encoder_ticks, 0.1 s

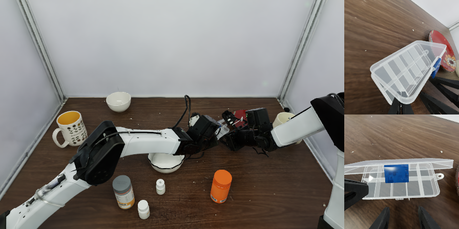R joints 18 108 47 21 -14 -11, 419 -218 29, 63 45 -63, 58 -81 0, 40. L joints -59 154 126 -11 -24 -58, 410 -146 33, 71 -40 -57, -5 -85 53, 0. Camera -193 -8 648, 78 1 -63, 1 -100 0
2257,3279,2580,2292,1893,1928,40,1377,3796,3482,1921,1776,1387,0

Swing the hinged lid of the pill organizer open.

2263,3288,2601,2323,1879,1928,40,1377,3798,3480,1914,1780,1387,0
